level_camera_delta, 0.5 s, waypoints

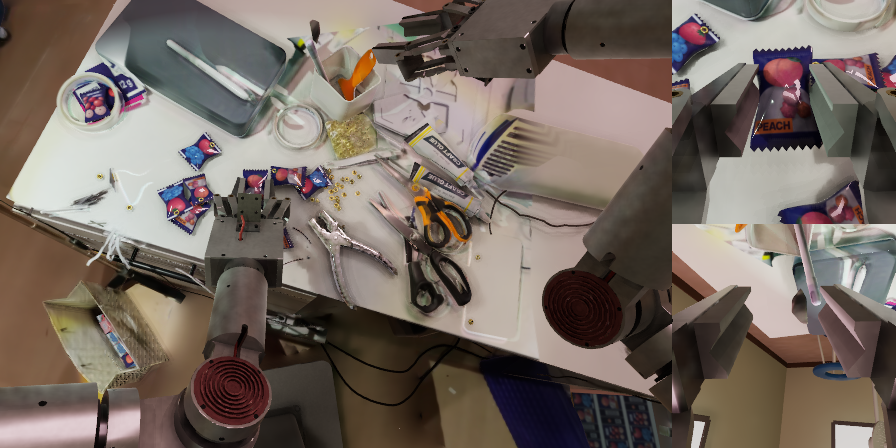R 141 405 345, -44 75 49, -65 11 -75, 39. L -27 583 208, 0 69 73, 100 0 0, 29. Camera 640, 15 95 26, 99 -16 0

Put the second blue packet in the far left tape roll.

R498502498500500500501 L470452519500500500497
